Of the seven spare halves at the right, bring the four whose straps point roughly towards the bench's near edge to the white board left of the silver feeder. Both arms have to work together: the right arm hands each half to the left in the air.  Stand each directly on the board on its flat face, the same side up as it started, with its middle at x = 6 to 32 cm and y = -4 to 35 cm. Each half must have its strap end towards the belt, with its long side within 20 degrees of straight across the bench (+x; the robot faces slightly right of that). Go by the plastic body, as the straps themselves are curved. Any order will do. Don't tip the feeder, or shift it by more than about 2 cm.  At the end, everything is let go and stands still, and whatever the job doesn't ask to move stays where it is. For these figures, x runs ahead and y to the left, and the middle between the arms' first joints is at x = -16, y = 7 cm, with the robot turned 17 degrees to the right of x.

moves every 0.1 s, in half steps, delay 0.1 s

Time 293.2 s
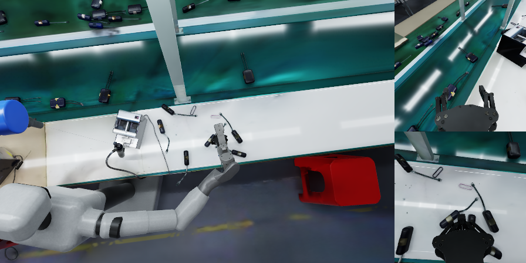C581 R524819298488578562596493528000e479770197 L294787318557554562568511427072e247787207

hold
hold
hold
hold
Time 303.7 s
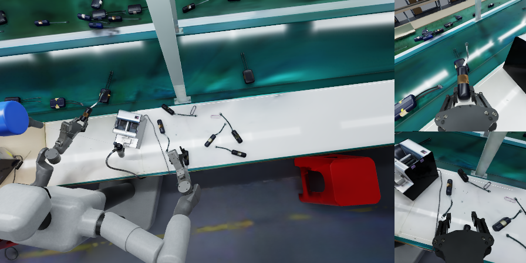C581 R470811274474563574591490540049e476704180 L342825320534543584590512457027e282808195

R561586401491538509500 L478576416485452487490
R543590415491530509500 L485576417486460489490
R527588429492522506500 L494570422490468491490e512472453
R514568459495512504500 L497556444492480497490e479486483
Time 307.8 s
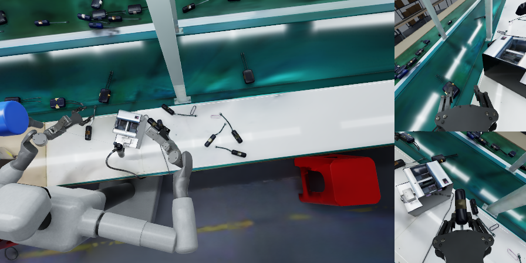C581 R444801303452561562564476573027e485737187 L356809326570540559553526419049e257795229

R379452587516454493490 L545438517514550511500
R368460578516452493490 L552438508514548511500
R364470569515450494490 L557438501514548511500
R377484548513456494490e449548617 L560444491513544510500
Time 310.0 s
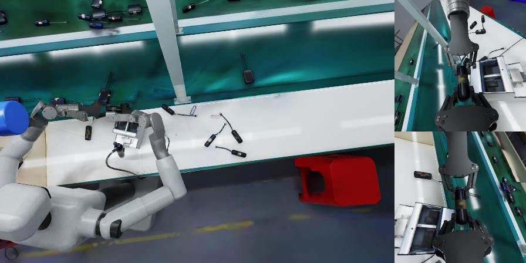C581 R398795324429561534507458590027e472769227 L390794324588545514493543410027e274786263

L500500500500500500473
L500500500500500500473
R500500500500500500524
R500500500500500500524
R514494498496504502520 L479502503499494498490
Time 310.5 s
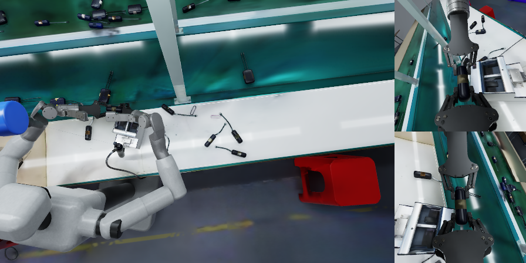C581 R398795324429561535507458590029e472769227 L390795324588545514493543410027e274786263

R529488496495510502505 L459502505497488497490
R555488491493522505500e530478458 L422510511494476496490
R570492484492530506500e535476441 L399514514493466494490
R583508476487536506500 L378534510490454491490
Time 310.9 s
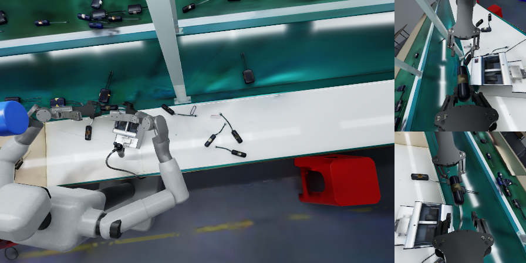C581 R403792323429559539516460590049e475767223 L382795326588543521502541409027e268787258

R583514470486540508500 L368546508486446489490
R583528465484542509500 L372562498484444489490e451524369
R577536461484542509500 L382564491485444491490e474526367
R571548458484542509500 L398566477484444489490
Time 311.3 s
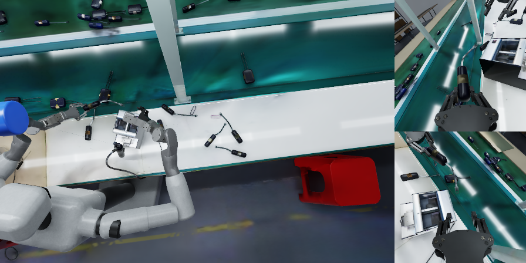C581 R420793319439559553544470584049e481762207 L356802329578539549538532413027e254790236

R567554455484540509500 L406568471485442487490
R563566450482540508500 L417572460485442487490
R561572449482542508500 L424574453484444488490
R553582446482540508500 L437572441484444488490
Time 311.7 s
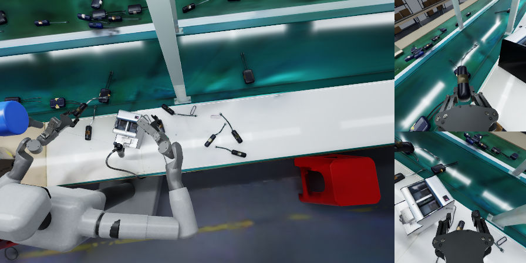C581 R436803311454560566574484566049e485751191 L335817324551540576577519439027e257796207

R551592442482540508500 L441574436484444488490
R540604443484536509500 L454580420485444485490
R534612443484532509500 L460582410485444487490
R519602454488524508500 L478582407485452487490
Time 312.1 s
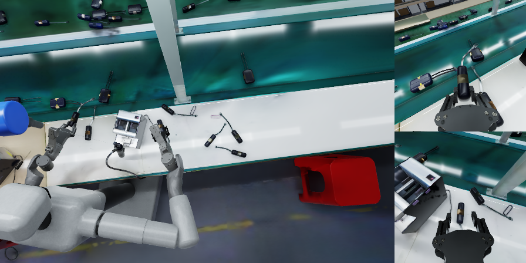C581 R446820302470564571590495543049e486741186 L322832311520544588596507475027e271798184

R512588468491516504500 L488576413489462490490e572476420
R503566483495508502500 L496562436490478493490
R502546490 L501548458494490496490
R500522496 L499522483
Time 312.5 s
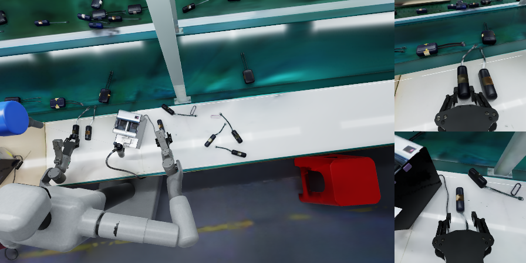C581 R449835297476567570594499534049e485746186 L319844297503549587600500496027e283794170

R498510496e497516493 L500510491
Re497512493
R498506495
R498506496
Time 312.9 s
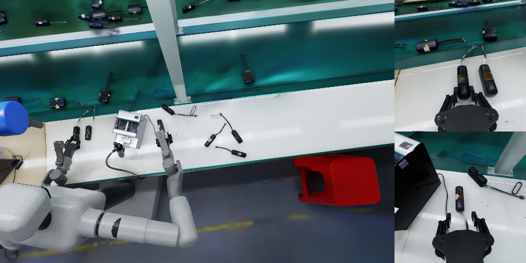C581 R449837297476567570594499533049e485749185 L319847295502550587600500498027e283794168

R499504498
hold
hold
hold
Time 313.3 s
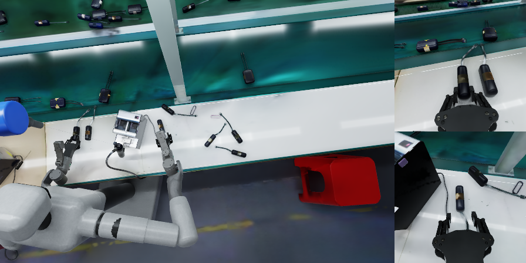C581 R449837297476567570594499533049e485750185 L319847295502550587600500498027e283793168

hold
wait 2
R494512511500502500500 L500510500
R490526522 L500518500
R486538537 L500520500
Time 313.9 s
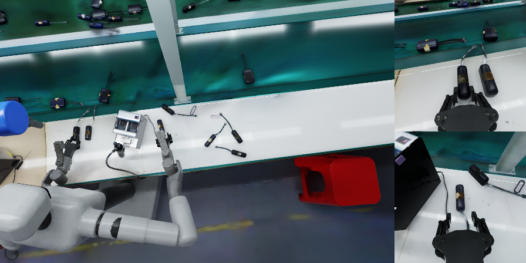C581 R449839297476568570594499533049e484751185 L319847295502549587600500498027e283793168

R485548546 L501514502
R486542541 L501506502500500500516
R490532533 L503502501500500500516
R496518519501502502460 L503502501498500501514e486502508
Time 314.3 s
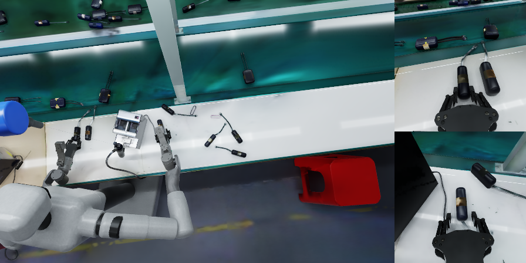C581 R446848304476567570595500533049e480767188 L319850295502549587600500498028e284794169

R496508511501502502460 Le483502510
R501500506500500500463
R502500504500500500474
R501500502502500499474
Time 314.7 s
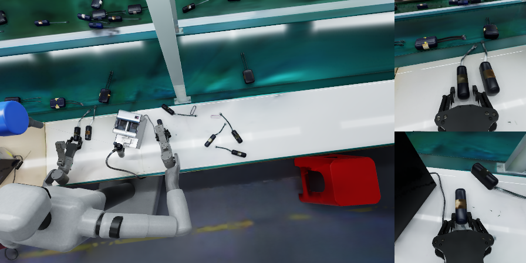C581 R445851306476567570595500532027e479771189 L319850295501550587600500498042e282794170

R500500500502500499474
hold
hold
hold
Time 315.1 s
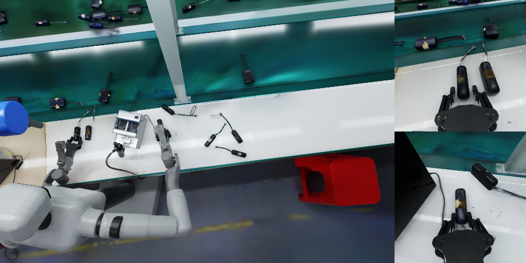C581 R445851307476567570595500532027e479771189 L319850295501550587600500498042e282794170

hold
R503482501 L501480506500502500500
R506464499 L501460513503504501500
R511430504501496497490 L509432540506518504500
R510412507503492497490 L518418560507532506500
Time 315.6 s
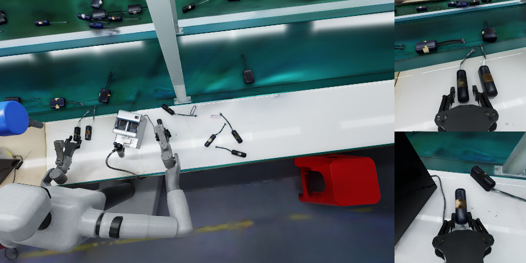C581 R445848306476567570595500532027e480769189 L320847296502550587600500497042e281794171

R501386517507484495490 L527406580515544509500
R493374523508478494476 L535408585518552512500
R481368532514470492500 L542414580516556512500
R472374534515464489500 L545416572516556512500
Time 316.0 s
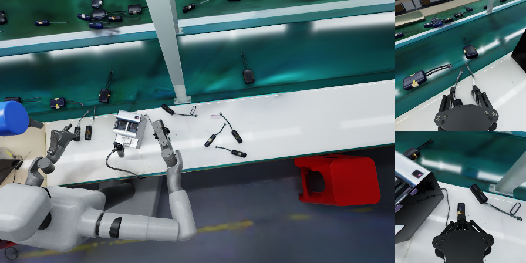C581 R445828308470566569591497542000e484757188 L327831309527545585594506467042e268797184

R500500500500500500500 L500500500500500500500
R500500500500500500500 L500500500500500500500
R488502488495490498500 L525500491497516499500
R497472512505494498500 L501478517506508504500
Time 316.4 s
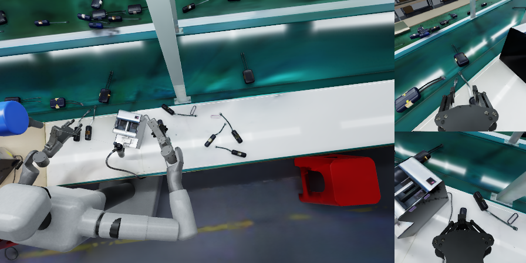C581 R442818310464565567585493552000e484755189 L332824314542543580585510449042e262797194

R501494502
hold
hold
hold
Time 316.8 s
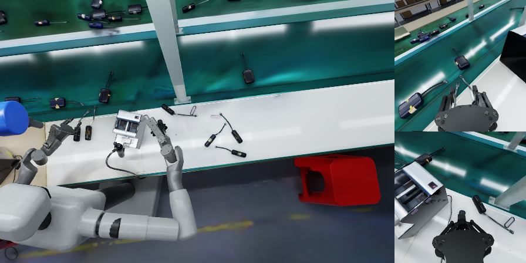C581 R442816311463564567584492554000e485754189 L332823316543543580584512448042e260797196

hold
R508506488499508503540
R516512473495514504540
R525544454493520503540
R531564447493526503522
R524586446491522504509
